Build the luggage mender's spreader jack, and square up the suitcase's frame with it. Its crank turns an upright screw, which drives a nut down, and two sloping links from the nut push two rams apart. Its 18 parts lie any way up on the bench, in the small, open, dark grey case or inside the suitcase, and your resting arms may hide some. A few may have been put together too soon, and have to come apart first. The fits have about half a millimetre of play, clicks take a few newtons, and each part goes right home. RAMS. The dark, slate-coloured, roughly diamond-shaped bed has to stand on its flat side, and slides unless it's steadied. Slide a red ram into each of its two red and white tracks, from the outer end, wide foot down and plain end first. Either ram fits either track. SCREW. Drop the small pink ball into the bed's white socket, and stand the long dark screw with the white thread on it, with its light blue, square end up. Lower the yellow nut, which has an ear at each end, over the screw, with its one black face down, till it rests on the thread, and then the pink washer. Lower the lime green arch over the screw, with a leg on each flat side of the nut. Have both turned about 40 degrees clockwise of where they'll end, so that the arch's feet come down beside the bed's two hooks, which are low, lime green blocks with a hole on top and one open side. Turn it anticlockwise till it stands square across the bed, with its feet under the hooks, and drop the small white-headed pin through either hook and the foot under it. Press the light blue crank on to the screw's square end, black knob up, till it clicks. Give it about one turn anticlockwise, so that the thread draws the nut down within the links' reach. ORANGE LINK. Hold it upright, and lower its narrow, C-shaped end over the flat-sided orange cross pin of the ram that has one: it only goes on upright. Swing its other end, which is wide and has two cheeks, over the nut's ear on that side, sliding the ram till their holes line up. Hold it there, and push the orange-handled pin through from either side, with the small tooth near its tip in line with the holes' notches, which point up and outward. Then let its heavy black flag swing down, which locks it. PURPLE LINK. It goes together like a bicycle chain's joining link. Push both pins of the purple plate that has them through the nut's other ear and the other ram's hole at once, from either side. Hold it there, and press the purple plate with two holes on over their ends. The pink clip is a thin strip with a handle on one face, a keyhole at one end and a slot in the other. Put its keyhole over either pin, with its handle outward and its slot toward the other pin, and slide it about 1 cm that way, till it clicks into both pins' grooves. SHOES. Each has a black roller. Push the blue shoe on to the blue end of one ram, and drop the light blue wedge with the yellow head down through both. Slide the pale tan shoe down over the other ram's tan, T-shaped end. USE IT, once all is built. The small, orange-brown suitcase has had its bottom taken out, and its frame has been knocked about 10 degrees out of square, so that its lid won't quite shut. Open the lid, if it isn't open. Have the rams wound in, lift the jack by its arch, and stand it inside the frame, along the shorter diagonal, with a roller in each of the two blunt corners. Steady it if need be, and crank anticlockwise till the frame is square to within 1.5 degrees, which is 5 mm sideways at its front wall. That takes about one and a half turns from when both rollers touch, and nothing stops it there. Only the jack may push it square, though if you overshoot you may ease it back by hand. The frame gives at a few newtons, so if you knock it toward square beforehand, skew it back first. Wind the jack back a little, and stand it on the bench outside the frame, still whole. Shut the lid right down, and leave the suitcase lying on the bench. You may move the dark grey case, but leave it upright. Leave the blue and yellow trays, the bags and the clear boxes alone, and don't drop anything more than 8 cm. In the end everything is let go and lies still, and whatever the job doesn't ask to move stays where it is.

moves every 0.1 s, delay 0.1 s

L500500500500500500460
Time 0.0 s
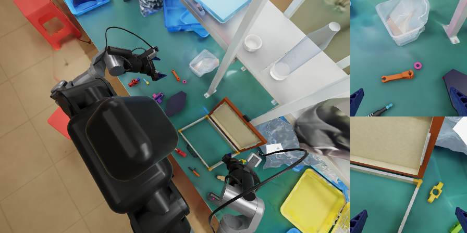C576 R578699246535581547581499441104e527661162 L483704370575561526535497407103e379674317

L500500500500500500460
L500500500500500500460
L500500500500500500469
L500500500500500500481
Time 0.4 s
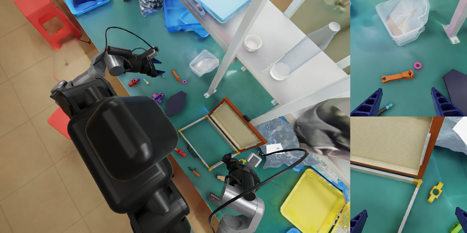C576 R578699246535581547581499441104e527661162 L483704370575561526535497407048e379674317

L500500500500500500492
hold
hold
hold
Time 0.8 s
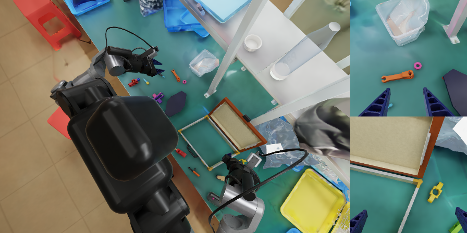C576 R578699246535581547581499441104e527661162 L483704370575561526535497407041e379673318

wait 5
L501503497498501500500e500500502
L505509490494502500500e501498506
L509518480487504500500e501496512
L511525471481506500500e502495518
L509531466477507502500e503493522
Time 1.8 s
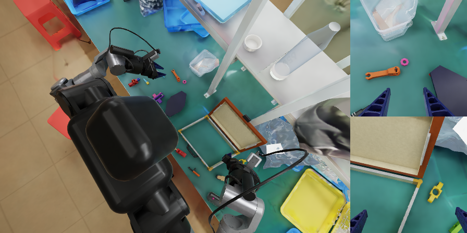C576 R578699246535581547581499441104e527661162 L486710362576564511530480407041e379672322

L506533462473506504500e504491525
L501532462471504505500e505489527
L495530465470501507500e505486527
L489528472471499509500e505485527
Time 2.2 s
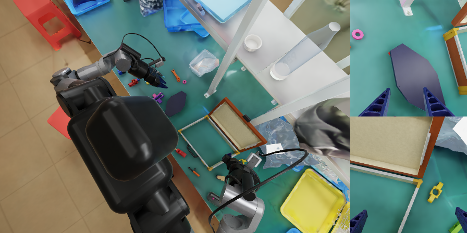C576 R578699246535581547581499441104e527661162 L487722346572566479527445421041e381667332

L486524480473497510500e506484525
L484521489475494510500e506484523
L483518497478492510500e506484521
L483515503483491510500e505485518
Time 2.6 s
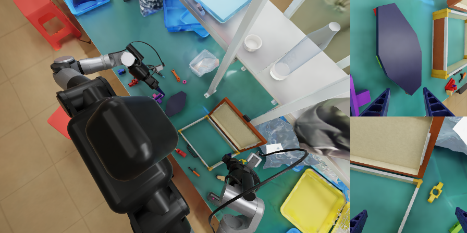C576 R578699246535581547581499441104e527661162 L481730340566563459540425448041e383661341

L486512507487492509500e505487514
L489509507491494507500e504491511
L493505506495496504500e503494506
L497502503498498502500e501498502
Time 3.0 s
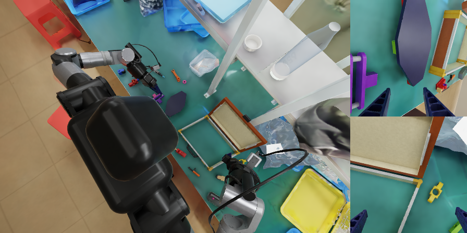C576 R578699246535581547581499441104e527661162 L477733342564563456552423463041e385657346

hold
hold
hold
hold
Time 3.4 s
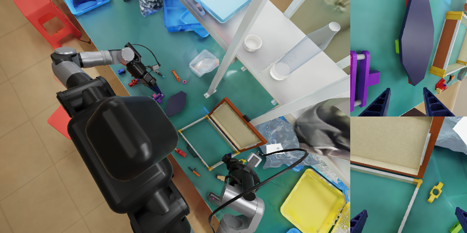C576 R578699246535581547581499441104e527661162 L476733342563564456552423464041e386658346

L509510494
L518520487
L514515488
L514515490
L518521488
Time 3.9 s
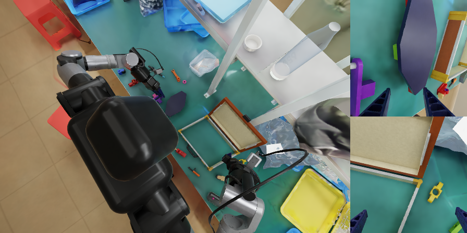C576 R578699246535581547581499441104e527661162 L482740339563564457553423463041e389663346

L513515489
L510511492
L512513493
L513513490
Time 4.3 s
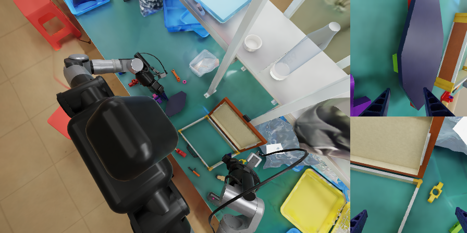C576 R578699246535581547581499441104e527661162 L488746334563564456552423464041e393668345

L512512492
L509504494498500497488
L507496495497500495488
L505493497496499495486
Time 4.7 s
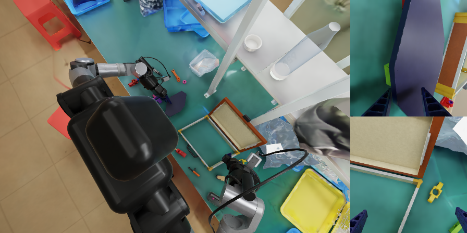C576 R578699246535581547581499441104e527661162 L492748332566560455549420465030e396672343

L505493496496500495492
L505494496496500495491
L506494496496499495494
L506494496496499495491
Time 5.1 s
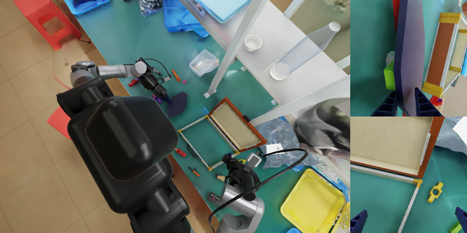C576 R578699246535581547581499441104e527661162 L495745330570552452543415470019e397674341

L505495496496500495494
L503498498498500497484
L502500500500500499487
L501500501501500500493
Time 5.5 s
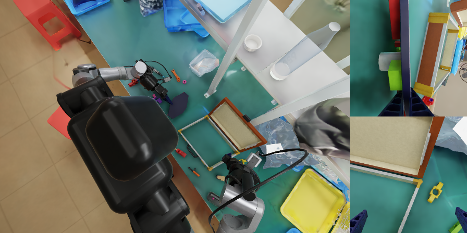C576 R578699246535581547581499441104e527661162 L496744328572548450539412473008e398676340

L501500501500500500493
L500500501500500500493
hold
hold
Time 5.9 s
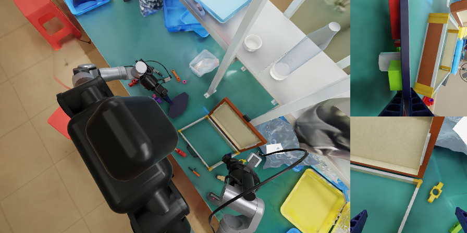C576 R578699246535581547581499441104e527661162 L496744329572548450539412473008e396675340

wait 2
L500484500500497500493
L500468499500495500493
L501464494500490499493
L501470491501485499493
L499472488500483499493
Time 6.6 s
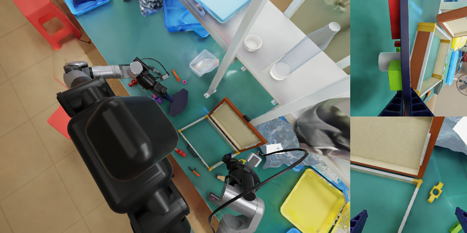C576 R578699246535581547581499441104e527661162 L496733329579549463544413479008e387668339

L500470489500483499493
L501471489500483499493
L501471488499483499493
L500482488480480502493
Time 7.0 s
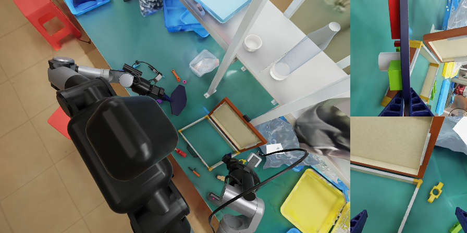C576 R578699246535581547581499441104e527661162 L496723326585549484548413489008e378660335

L501489494461474505493e489512472
L501495499455474506493
L500499502455474507493
L499500501455474507493
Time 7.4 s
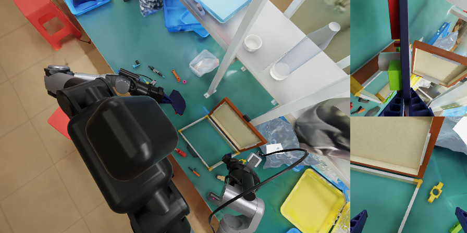C576 R578699246535581547581499441104e527661162 L496720325587548487546434559008e375662328

L500500500455475507493
L501500500455475507493
L500499501456475507493
L500499500456475507493
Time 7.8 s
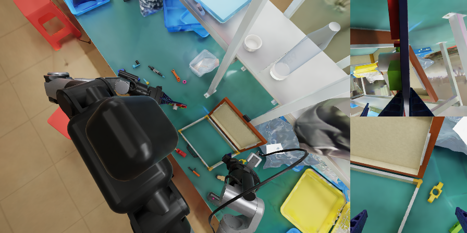C576 R578699246535581547581499441104e527661162 L496720325586549487518494598008e374665321

L501498499455475506493e500511477
L501498499455474506493e501512474
L501498500455474507493
L501497500456475507493
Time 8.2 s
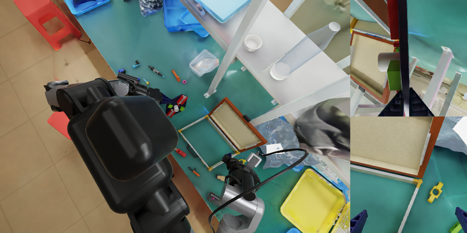C576 R578699246535581547581499441104e527661162 L496721325586550487479557579008e374670312

L501497500456475506493
L501497500456474506493
L501498500456474507493
L500512499475486503493
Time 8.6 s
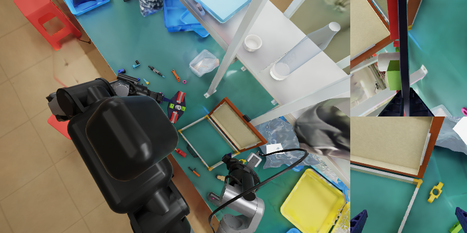C576 R578699246535581547581499441104e527661162 L496721325585550487452586514008e376674304

L499527498494497500493
L498523498e506506494
L501519497e507507494
L501520498
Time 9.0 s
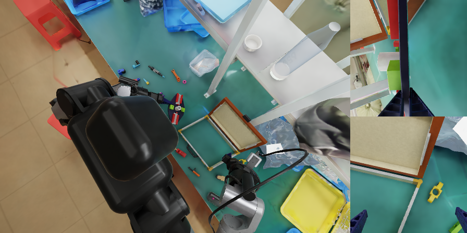C576 R578699246535581547581499441104e527661162 L496729325586550487451587510008e379676300

L499523497
L501512498
L501509499
L502510498
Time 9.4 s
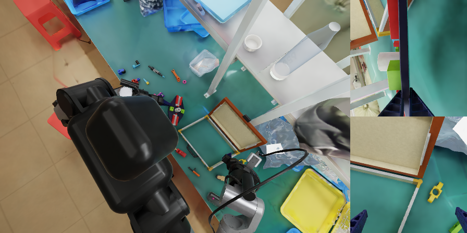C576 R578699246535581547581499441104e527661162 L495736325586550487451587509008e380678300

L501511497
L501508498
L501506499
L502505498
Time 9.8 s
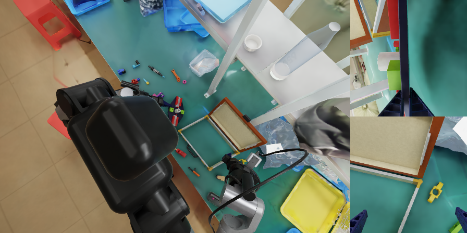C576 R578699246535581547581499441104e527661162 L495741324586550487451587509008e381679299

L502504498
L502503498
L502503499
L502503498
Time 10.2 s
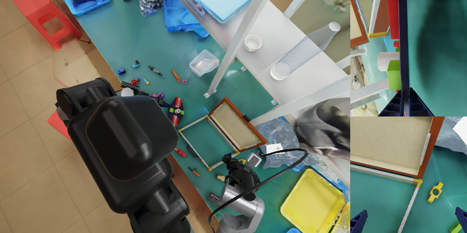C576 R578699246535581547581499441104e527661162 L495743324586550487451587509008e382680299

L501502498
L502500498
L502498499
L502498499
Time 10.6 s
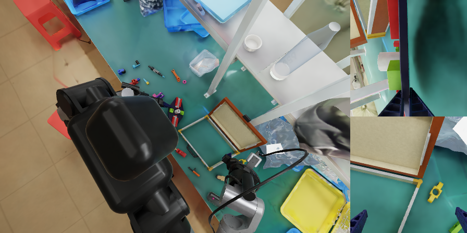C576 R578699246535581547581499441104e527661162 L495743324586550487451587509008e383680299

L502498499
L502498499
L502498499
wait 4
L500503500
L499506500501499500493
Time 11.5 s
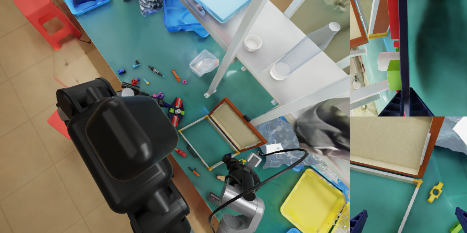C576 R578699246535581547581499441104e527661162 L495743324586549486452587509008e383680299

L499508501
L498508501501498500493
L496509501501498507514
L495510501501499514509
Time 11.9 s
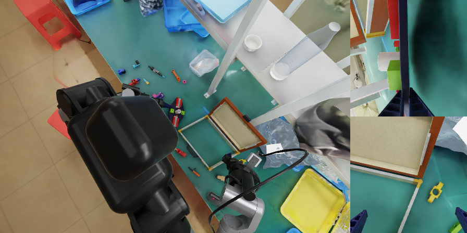C576 R578699246535581547581499441104e527661162 L495746324584553489448585508010e384681298

L495509500503501516514
L496509501503501516507
L496509502503500516511
L497508504503499515507
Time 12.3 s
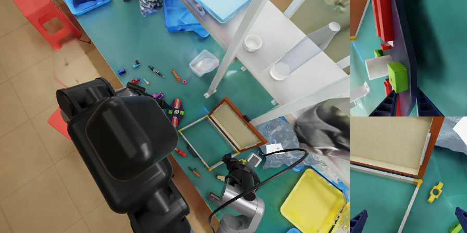C576 R578699246535581547581499441104e527661162 L492751324568572490429569511026e387684297

L498505502502500514508
L499504502502500514505
L497501502502500508500
L495499501
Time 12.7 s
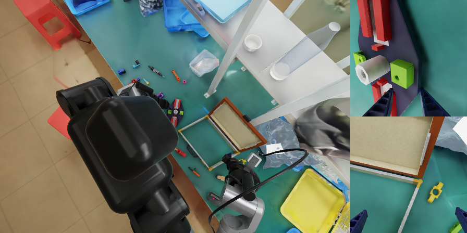C576 R578699246535581547581499441104e527661162 L492752324555583493418556512034e393687296

L490502502
L492503503
L493502503
L492502503
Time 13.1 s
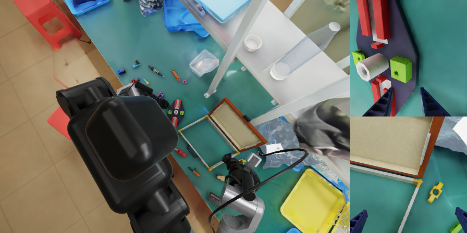C576 R578699246535581547581499441104e527661162 L490752324555583492418556512034e392687296

L491503503
L492503503
L492502502
L494502502
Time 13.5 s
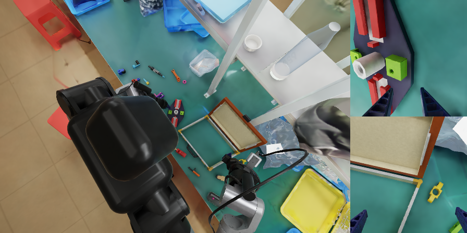C576 R578699246535581547581499441104e527661162 L488752325555583492418556512034e391686296

L495502502
L497502502
L497503502
L497503502
L497502502
L497502501
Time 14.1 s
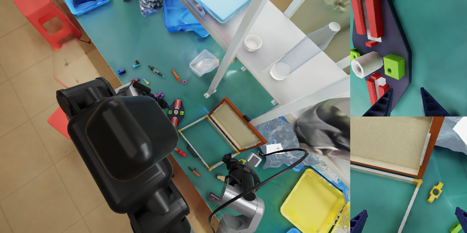C576 R578699246535581547581499441104e527661162 L487752325555583493418555512034e390686296

L498502501
hold
hold
hold
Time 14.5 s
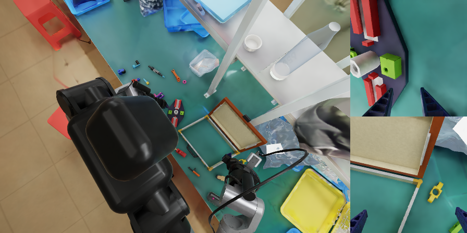C576 R578699246535581547581499441104e527661162 L487753325554584493417555512034e390686296

hold
L500486500
L500472500
L501465500
L500465500e504502493
L500479500e505503491
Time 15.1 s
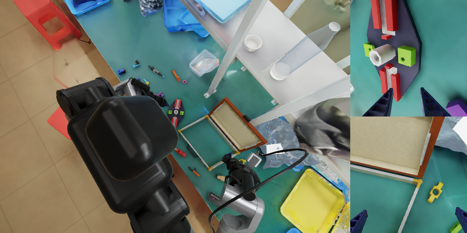C576 R578699246535581547581499441104e527661162 L486741325554584493417554513034e390685296

L501492500
hold
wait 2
L500501498498500500500e500500501
L498504493494500501500e499500506
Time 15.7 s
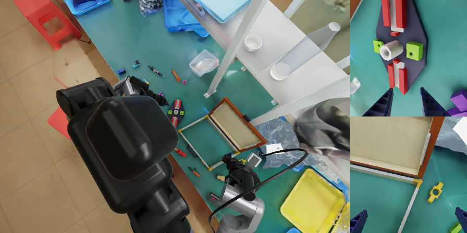C576 R578699246535581547581499441104e527661162 L487739325555583492418555512034e390686295

L495509487489499503500e499500512
L492511482484499504500e499500517
L490511480480499506500e500500522
L487509480478498508500e501500526
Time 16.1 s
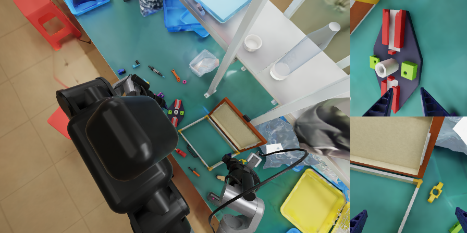C576 R578699246535581547581499441104e527661162 L484743317550583474414552499034e391686300

L485505481477497509500e501499528
L483500483476497510500e501497529
L484493487475496511500e500495534
L487487491475495510500e493487547
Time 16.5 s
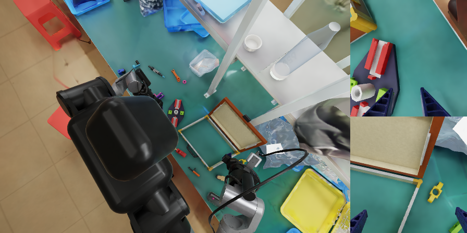C576 R578699246535581547581499441104e527661162 L476743309539576448408534480034e396689304

L490482495477494509500e476474567
L492479500480494509500e455461585
L492478502482495512500e447455594
L494477504485496516500e451454595
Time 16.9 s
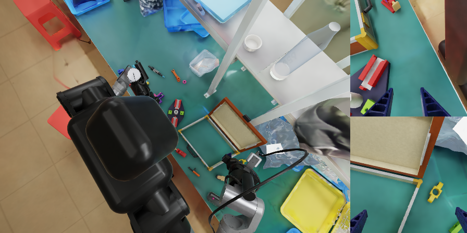C576 R578699246535581547581499441104e527661162 L472737308541557429409525467034e404693303

L497478503489497520500e456455589
L500476502490497520500e458455586
L501481502493497521500e460456581
L503481500495497521500e461457577
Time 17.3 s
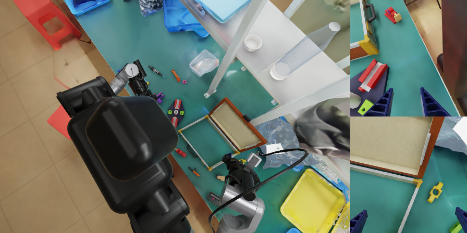C576 R578699246535581547581499441104e527661162 L470736309542553426409523466034e402692308

L503480500495497521500e461457577
L502481500495497521500e461457577
L502481501495497521500e461457577
L502481501495497521500e461457577
L502481501495497521500e461457577
L502481501495497521500e461457576
L502481501495497521500e461457576
L502481501495497521500e461457576
L502481501495497521500e461457576
L502481501495497521500e461457576
L502481501495497521500e461457576
L502481501495497521500e461457576
L501499499500501499500e500500502
L505497497498503497500e499498509
L510494494496506495500e499497518
L512493491494508494500e498494527
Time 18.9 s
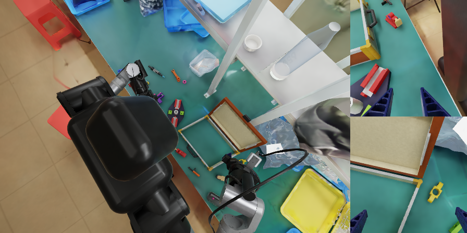C576 R578699246535581547581499441104e527661162 L472734307540548422409526469034e402691313

L511492490493509494500e498491533
L508493491491508496500e498487538
L505495495490506499500e499483542
L500501502490503503500e500479543
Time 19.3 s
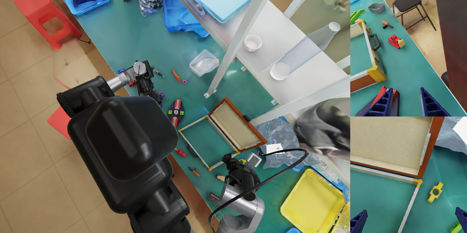C576 R578699246535581547581499441104e527661162 L476730304534534412408529475034e401685327

L496507511492498507500e500475543
L493514523495494511500e500471542
L490520536498490514500e501468539
L487524548502487515500e501466535
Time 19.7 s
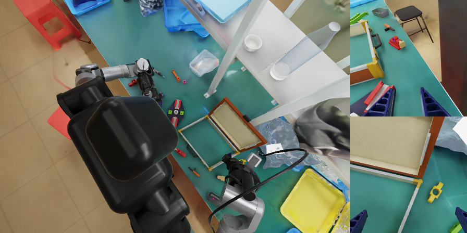C576 R578699246535581547581499441104e527661162 L475733312537531412407514465034e401674344

L483527558506485515500e500466531
L480526564509483515500e500467525
L478522566510484514500e499469520
L478517560510487511500e500475515
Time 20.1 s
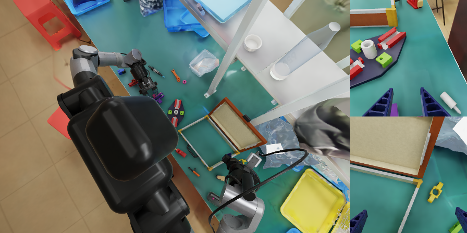C576 R578699246535581547581499441104e527661162 L467743338548548427416501445034e401662354

L482512548509490508500e500481510
L488507529506494505500e499488506
L495503511502497502500e500495502
hold
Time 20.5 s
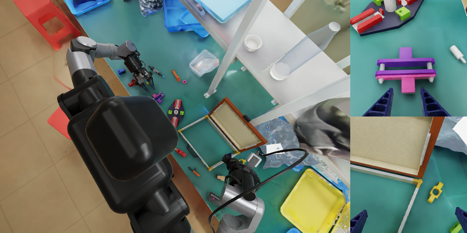C576 R578699246535581547581499441104e527661162 L463746351551557436422499437034e401655358

hold
hold
hold
L503507496
L505513493
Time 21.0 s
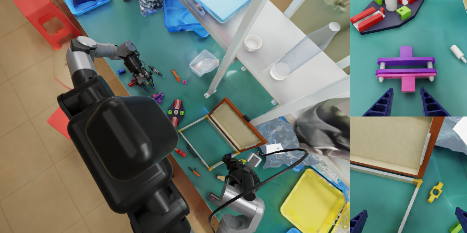C576 R578699246535581547581499441104e527661162 L463747351552558436423499437034e401656358

L505514491
L504511494
L503508496
L502506497
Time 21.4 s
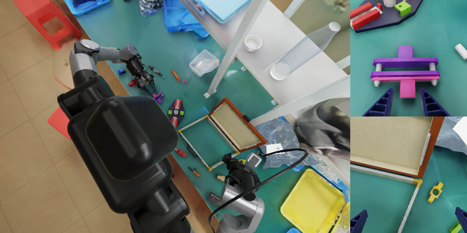C576 R578699246535581547581499441104e527661162 L465751348552557436423499437034e403659357

L502506497
L502506497
L502505497
L501505498
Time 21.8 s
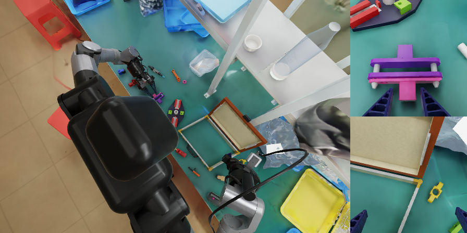C576 R578699246535581547581499441104e527661162 L465753347552557436423499437034e404661356

L501505498e504500502
L501505497e505499502
L500503498501501500466
L500501499501500500466
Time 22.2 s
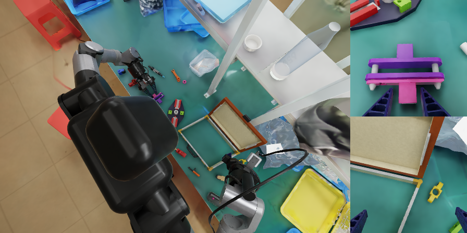C576 R578699246535581547581499441104e527661162 L466755347551558436422500437022e405661357

L500500500500500500479
L499500499499500500482
L500500499499500500482
L501500499500500500482
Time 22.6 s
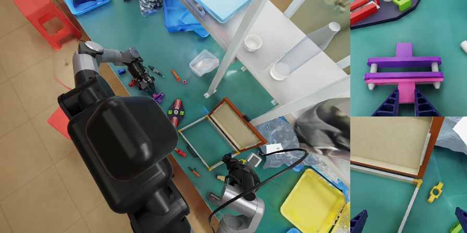C576 R578699246535581547581499441104e527661162 L466755347552558436422500437019e405661357

hold
hold
hold
hold
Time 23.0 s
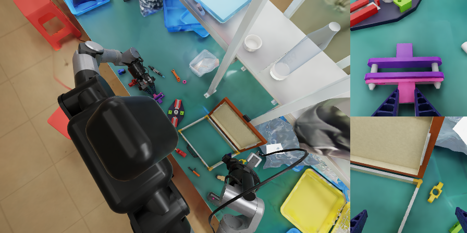C576 R578699246535581547581499441104e527661162 L466755347552558437422500437019e404660357

L499488500
L499475500
L501469500
L502469498
